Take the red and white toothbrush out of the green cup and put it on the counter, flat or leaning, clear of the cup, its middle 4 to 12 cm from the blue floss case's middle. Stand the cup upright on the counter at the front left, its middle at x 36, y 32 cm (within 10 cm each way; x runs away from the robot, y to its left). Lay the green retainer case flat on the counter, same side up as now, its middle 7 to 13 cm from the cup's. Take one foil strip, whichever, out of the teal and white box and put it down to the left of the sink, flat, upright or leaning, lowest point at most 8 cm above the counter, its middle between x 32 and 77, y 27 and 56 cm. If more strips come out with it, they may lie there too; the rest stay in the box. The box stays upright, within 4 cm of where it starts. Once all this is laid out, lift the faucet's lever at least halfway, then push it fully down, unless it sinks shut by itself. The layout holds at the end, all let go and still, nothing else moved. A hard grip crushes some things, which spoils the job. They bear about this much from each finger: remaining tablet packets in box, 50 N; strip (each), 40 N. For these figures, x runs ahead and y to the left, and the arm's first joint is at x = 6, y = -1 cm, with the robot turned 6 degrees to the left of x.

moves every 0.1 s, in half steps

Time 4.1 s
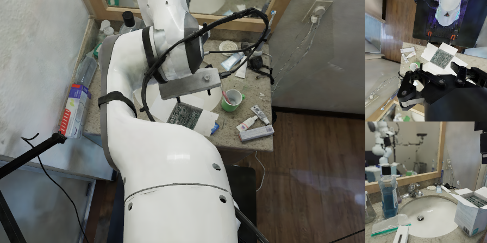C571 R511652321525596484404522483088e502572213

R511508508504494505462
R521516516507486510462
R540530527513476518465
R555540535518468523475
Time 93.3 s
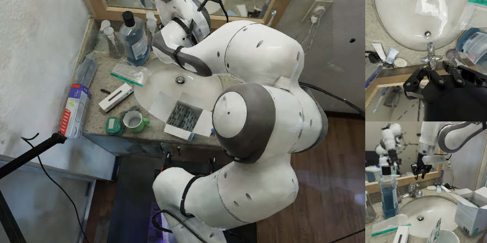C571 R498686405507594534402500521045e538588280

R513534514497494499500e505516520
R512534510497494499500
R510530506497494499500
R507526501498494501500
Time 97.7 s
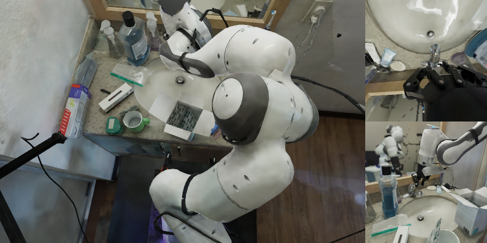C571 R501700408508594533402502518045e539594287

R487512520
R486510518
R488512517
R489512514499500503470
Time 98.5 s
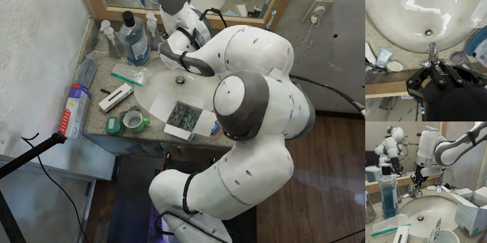C571 R499702411506594533402500518026e540597290

R501498497500500500490
R501498497500500500489
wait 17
R503492501491500500490
R504486503483500502490
R504476509469500504490
R504468513458500505490
R506466517452498506490
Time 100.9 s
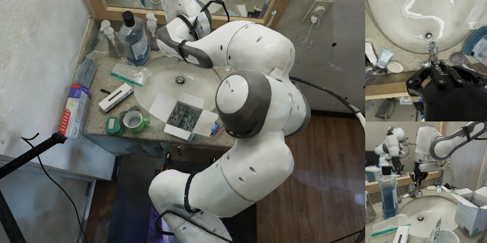C571 R500699412504598522402500518026e540600293

R506466522450498507490
R505470520456498506490
R506476517462498505490
R503484512473498504490
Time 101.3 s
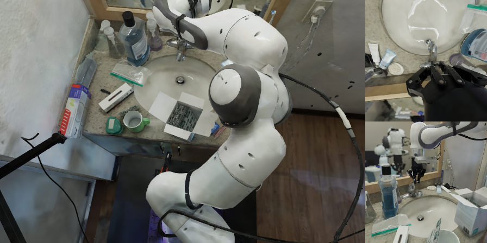C571 R500696414501600504402501518026e538606299

R504490507483498502490
R503494505489498501490
R502496504491498500490
R504496503491498500490
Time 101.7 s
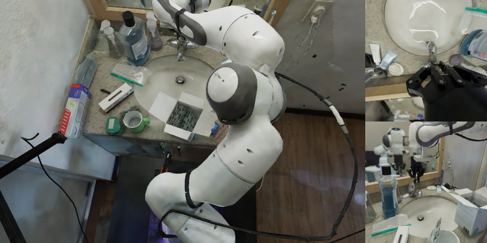C571 R500695415501600500402501517026e536608302

R504496503493498499490
hold
hold
hold
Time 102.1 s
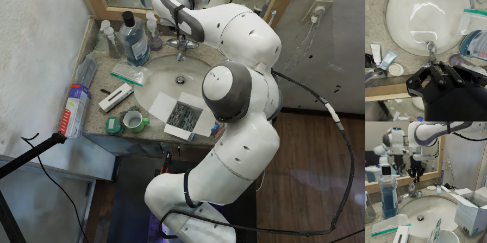C571 R500694415500600497402501517026e535609303

hold
hold
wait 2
R502506495508500498490
R500510491514500497490
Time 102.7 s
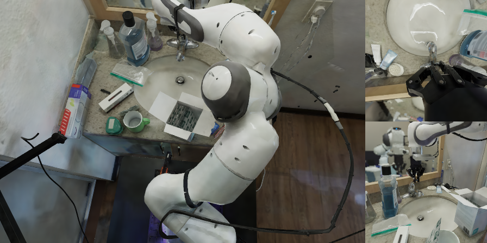C571 R500694415501600497401501517026e535608303

R499518485527500496490
R498526479537500493490
R498532477541502493490
R496536473542502495490
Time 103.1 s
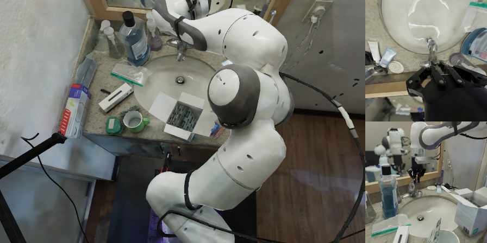C571 R500696414503599510401502516026e538604297

R497536475540502496490
R498534477536502496490
R497528481526502498490
R498526483524502499490
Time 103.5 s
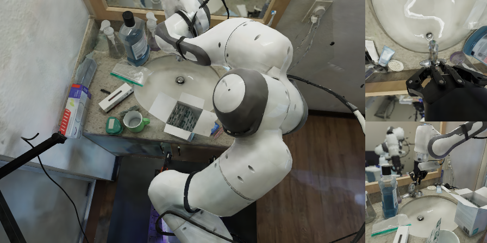C571 R500699412506597524401502517026e539599292

R498526483524502499490
R498526483527502500490
R497526486527502500490
R498522487521502501490e489478483
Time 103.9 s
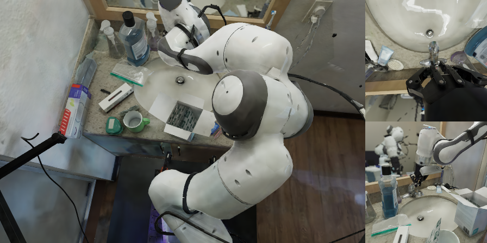C571 R500701411508594533401503517025e539596290

R499516489515502504490e491482487
R499510494511502504490
R499506494509502505490
R500506496508504503490
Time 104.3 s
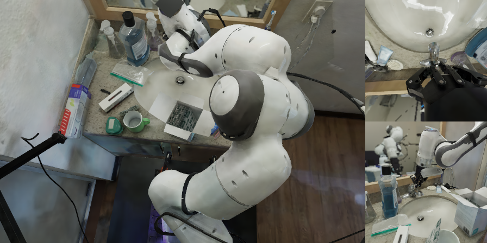C571 R500702411508593535401502517025e538595289

R500506496506504504490
R499506494506504504490
R500506496506504504490
R500506496506504504530
R500506496506504504530
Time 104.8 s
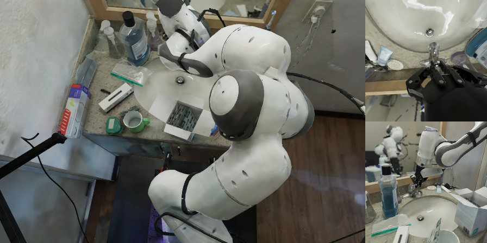C571 R500702411509593535401503517031e538595289

R499506494506504504529
R490504494507502505519
R480502492507500505509
R479500488504500505500
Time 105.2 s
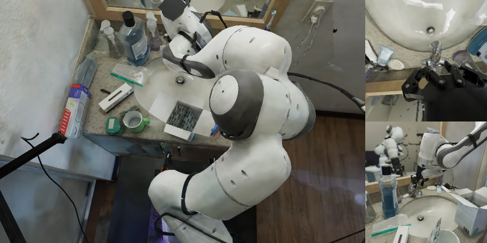C571 R501703411508592537402501518055e538595289

R485500487
R493498490
R498498496
hold
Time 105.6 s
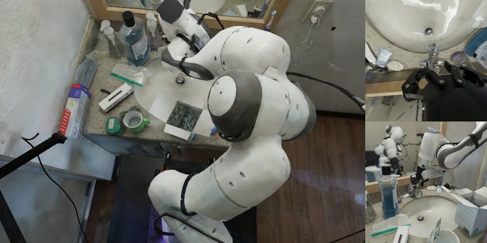C571 R499703410508592538402501518055e537594288

hold
hold
R499478494498500501500
R497454486496500502500
R494420474492500502500
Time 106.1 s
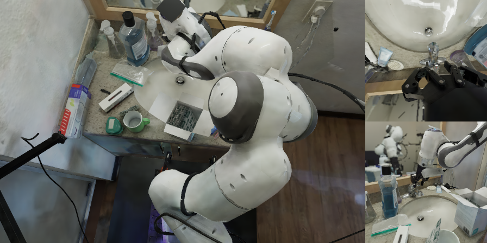C571 R499699410507592538402499519055e537592287

R493394463489498501500
R498398459488496497500
R499410458488496495500
R501446466488496495500e473464464
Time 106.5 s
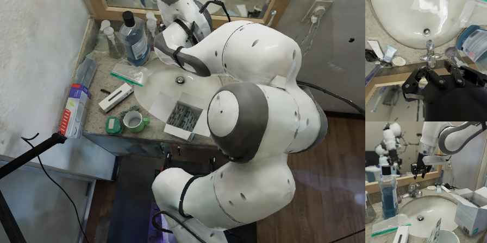C571 R498685407505593537402498519055e536586280

R503474474489496496500
R504492480492496497500
R505498487492496497500
R504498489493496499500
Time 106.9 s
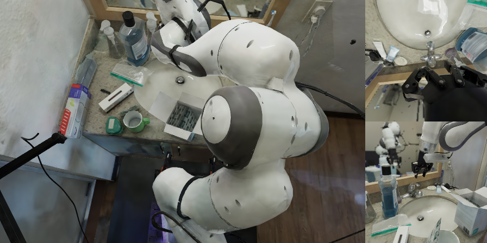C571 R498683405507593535402500519055e534584277

R504496494493496499500
R502494495
R499492498
R499492503
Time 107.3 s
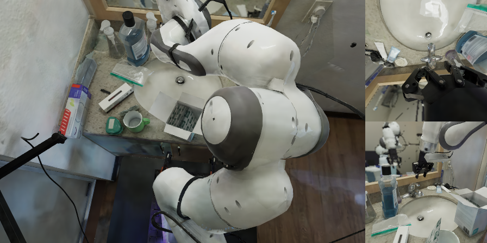C571 R498683403506594533402501518055e534584277

R500494504
R500496504
hold
hold
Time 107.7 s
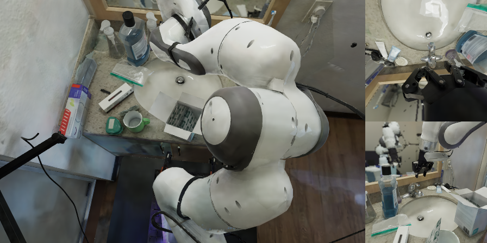C571 R499682404507594533402501518055e533584277

hold
hold
hold
hold
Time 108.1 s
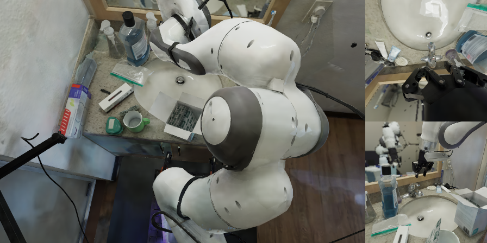C571 R499682404507594533402501518055e533584277

hold
hold
hold
hold
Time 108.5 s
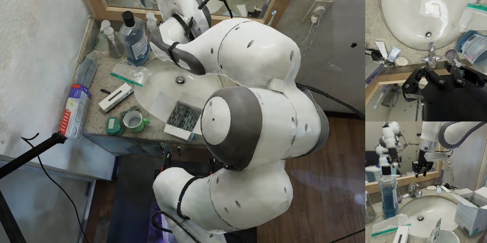C571 R499682404507594533402501518055e533584277

hold
hold
hold
hold
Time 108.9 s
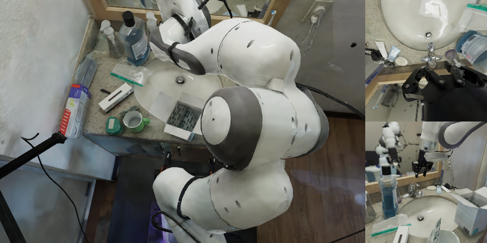C571 R498682404507594533402501518055e533584277

hold
hold
hold
hold
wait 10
done
